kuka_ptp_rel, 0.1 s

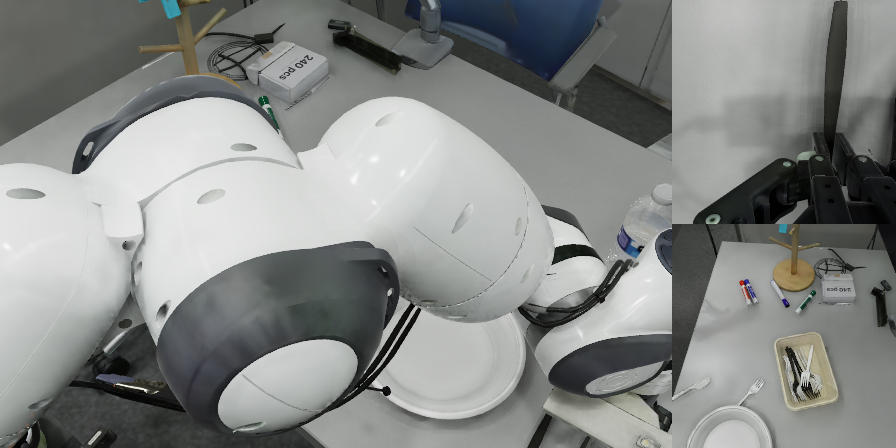R joints -25 49 -4 -93 7 145 -39, 616 -320 22, 6 0 -100, -12 99 0, 12. Camera 107 -338 841, 50 43 -75, 65 -76 0

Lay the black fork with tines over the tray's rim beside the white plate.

PTP_REL {A1 -0.08, A2 -0.14, A3 0.07, A4 -0.22, A5 -0.03, A6 -0.13, A7 -0.24}
GRIP(0.3)
